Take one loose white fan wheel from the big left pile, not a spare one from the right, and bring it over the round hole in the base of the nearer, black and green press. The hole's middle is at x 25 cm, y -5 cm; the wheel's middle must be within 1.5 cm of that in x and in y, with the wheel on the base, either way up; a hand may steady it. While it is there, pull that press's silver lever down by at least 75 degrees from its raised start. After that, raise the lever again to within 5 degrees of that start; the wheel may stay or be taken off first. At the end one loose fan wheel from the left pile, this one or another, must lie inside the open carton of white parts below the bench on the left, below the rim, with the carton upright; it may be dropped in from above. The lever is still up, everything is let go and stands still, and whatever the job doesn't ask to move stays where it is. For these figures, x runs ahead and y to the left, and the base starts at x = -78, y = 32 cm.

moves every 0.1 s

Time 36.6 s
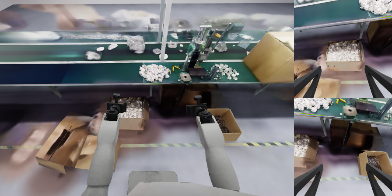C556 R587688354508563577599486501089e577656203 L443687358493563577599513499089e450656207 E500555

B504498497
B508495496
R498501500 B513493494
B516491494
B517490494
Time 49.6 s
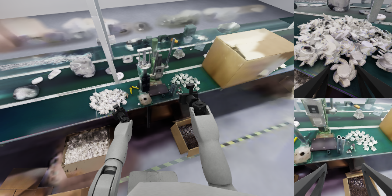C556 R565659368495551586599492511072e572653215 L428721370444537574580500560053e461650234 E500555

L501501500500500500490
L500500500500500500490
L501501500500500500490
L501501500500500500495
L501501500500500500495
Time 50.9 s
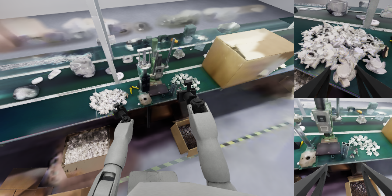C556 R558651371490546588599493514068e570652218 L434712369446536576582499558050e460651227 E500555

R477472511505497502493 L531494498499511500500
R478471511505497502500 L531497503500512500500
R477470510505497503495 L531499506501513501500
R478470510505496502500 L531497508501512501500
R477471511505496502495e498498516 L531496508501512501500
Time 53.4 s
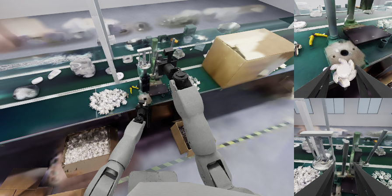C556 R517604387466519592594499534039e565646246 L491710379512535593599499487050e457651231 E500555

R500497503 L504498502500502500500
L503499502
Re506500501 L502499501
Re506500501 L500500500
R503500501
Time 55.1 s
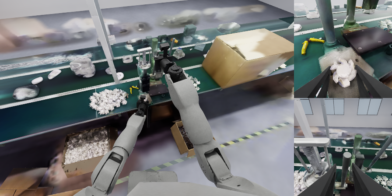C556 R514605398467518593594499534033e565642256 L493713392513534593599501485050e462646246 E500555

R497501508 L503503509
R497499507 L504500509
R496498506e505496508 L504499510
R496499506e506496508 L504500509
R497499506 L504501509
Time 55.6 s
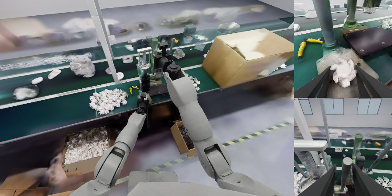C556 R512605402467518593594499534033e566640259 L493714396513534593599501485050e464644251 E500555

R499500505 L503501505
R499500502500500500495 L503500502500499500514
R499500500500499500495 L503500501500499500509
R500499500500499500490 L503500500500500500505
R500499500500500500490
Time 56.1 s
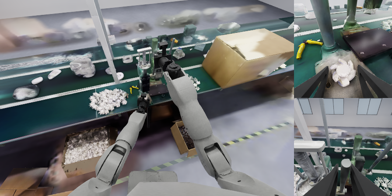C556 R513605403467518593594499534021e566640260 L494714397513534593599501486059e465643253 E500555

R500499500500500501490
R499500500500500501490
R499500499500500500492
R500500500500500500495
R501500500500500499495
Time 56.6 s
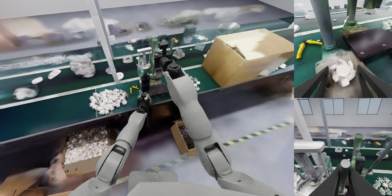C556 R513605403467518593594500534015e566640259 L494714397513534593599501486059e465643253 E500555

R501501500500500499505
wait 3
R502501496501500500500
R503501491502500501500
R507503483505500501500
R509505476506500502500
R511508472506500502500
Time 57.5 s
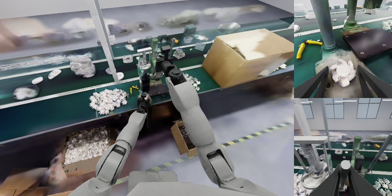C556 R515606397467511594594500534016e569643252 L494714397513534593599501486059e465643253 E500555

R511511470506500502500
R511514471506500502500
R511516471506500502500
R511519473506500502500
R510521474506500502500
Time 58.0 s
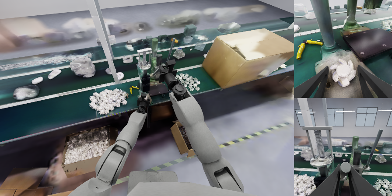C556 R520612384466498594594500534016e575649236 L494714397513534593599501486059e465643253 E500555

R509524475506500502500
R509526476506500502500 Le494500502
R509528478505500502500 Le494499502
R508530480505500502500 L498501500
R507531483505500501500 L495500502
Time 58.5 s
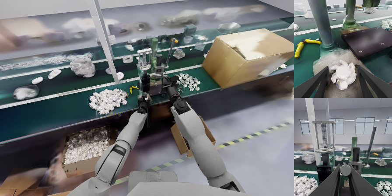C556 R523622373466484593594500534016e579651223 L495714396513534593599501486059e464643253 E500555

R505532484504500501500 L498500501
R505532486504500501500
R504534488504500502500
R503536490503500502500
R503538492502500501500
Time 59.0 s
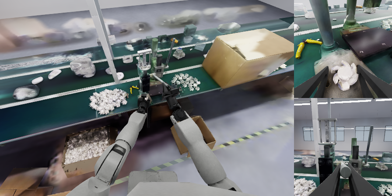C556 R526632368467470590594499534015e580652216 L494714397513534593599501486059e464643253 E500555

R502540494502500501500
R501542496502501501500
R501542499501501501500
R501541501499501502500
R500535503498500501500
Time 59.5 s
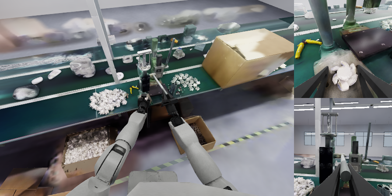C556 R526648365467462587594498534015e578652215 L494714397513534593599501486059e464643253 E500555

R499528504499501501500
R500515504500501501514e491501504
R500508504498501501509
R500507499 L500500500500500500495
R503509496 L500500500500500500495e495500501
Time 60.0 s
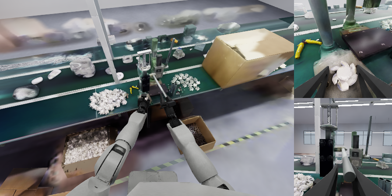C556 R525654365468463587594498534024e575652216 L495714397513534593599501485056e464643253 E500555

R504511495 L500500500500500500490e494500502
R504511496 L497499501500500500490
R503511496 L497499501500499500490
R503509497 L500501500500500500490
R503508497 L502501499500500500495
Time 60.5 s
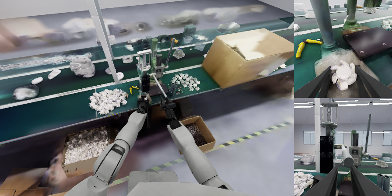C556 R526658364468463587594498534024e575652215 L494714397513534593599501486049e463643254 E500555

R502506498 L502500500500500500495
R502504499500500502495 L501500500500500500495
R502503499500500502495 L500500500500500500505
R501501500500500501490
R501499500499500501490
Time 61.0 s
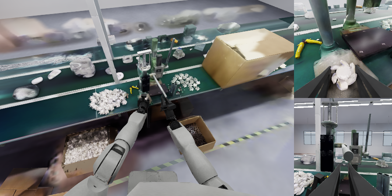C556 R526659363468462587594498534013e575653215 L494715397513534593599501486049e462643254 E500555

R502499500499500501494
Re496501498
R502501500e495501498
R502502500
hold
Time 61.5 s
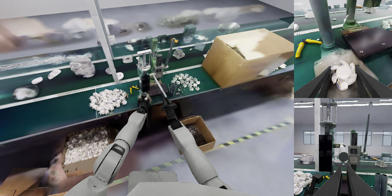C556 R528659363468463587594498534010e575653215 L494715397513534593599501486049e462643254 E500555

hold
hold
hold
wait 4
R499493498499500501500 L500499493
R498486497 L499497487
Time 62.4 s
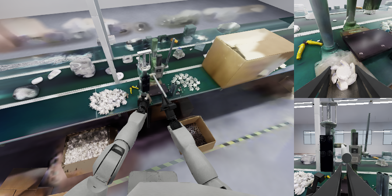C556 R526658363468464588594500534010e574653214 L494712397513533594599501486049e461644252 E500555

R499484496499500501500 L497495479
R501486498 L495500471
R501486499499500500500 L490502466
R502484499 L487500466499499500500
R502481500501500500500 L481499469498498500500
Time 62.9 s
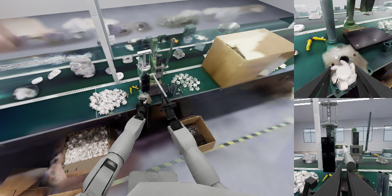C556 R526655362468469589594502534010e575653210 L491710383513534593599501486049e453649237 E500555

R502478500 L477500471497497500500
R502477501501500500500 L472500472497496500500
R502476501 L472500472498496500500
R502475502501501499500 L474500472498497500500
R502474503 L475502471497497500500
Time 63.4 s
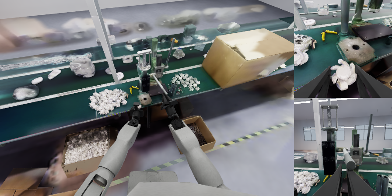C556 R525649361467472590594501535010e577653209 L479709370507537593600500492049e445651222 E500555

R502473504501501500500 L474502471497497501500
R502472505 L474501472497497501500
R502470506502500500500 L474501472497497500500
R501469507501500500500 L474501473497497500500e491499470
R501467508 L473503473497497500500e492498472
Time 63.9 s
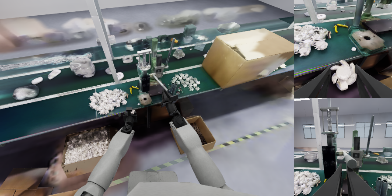C556 R525641363466476591594501535010e577653210 L465709358501541591600500499049e437650209 E500555

R501466509502501500500 L474505473497497500500
R501467511501501500500 L475507474497497500500
R501467512 L472508476497496500500
R501467513501501500500 L469509479497496500500
R501468514 L470510480497496500500
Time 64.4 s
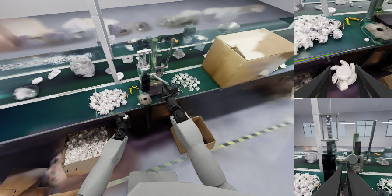C556 R523632367465480592593501536010e577652214 L452712347496545589600499505049e433649199 E500555

R501468515501502500500 L470512482497496500500
R501469516500502500500 L470513483497496500500
R501470517 L470514485497496499500
R501470517500502500500 L469516486497496499500
R500472519 L469517487498496500500
